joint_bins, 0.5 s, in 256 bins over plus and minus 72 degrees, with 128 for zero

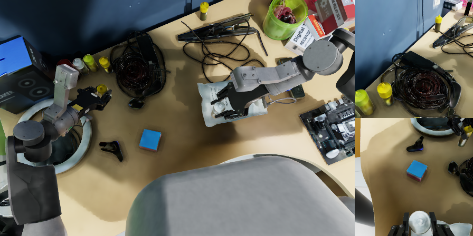R joints 15 70 -24 -123 33 27 63, 287 -105 201, -3 73 -68, 100 3 -1, 30. L joints 8 29 -4 -109 -4 38 -48, 447 201 102, 60 -54 -59, -67 -74 1, 29. Camera 110 44 832, 27 -6 -96, -22 -98 0

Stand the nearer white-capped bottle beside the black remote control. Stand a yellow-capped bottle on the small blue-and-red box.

113 146 143 157 144 108 128 49 138 141 129 112 124 121 109 49
